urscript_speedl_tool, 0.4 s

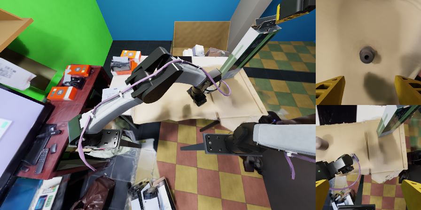R 348 133 292, 4 89 45, 100 -2 -6, 93. L 229 558 302, 24 96 11, 45 -1 -89, 64. Camera 640, -2 91 42, 100 2 0

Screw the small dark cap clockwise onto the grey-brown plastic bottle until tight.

speedl(in_tool([0.000, 0.000, 0.000, 0.00, 0.00, 0.00]), a=5) # right
rq_move(0) # right
speedl(in_tool([0.006, -0.002, 0.024, -0.01, 0.03, 0.00]), a=5) # left
rq_move(80) # left
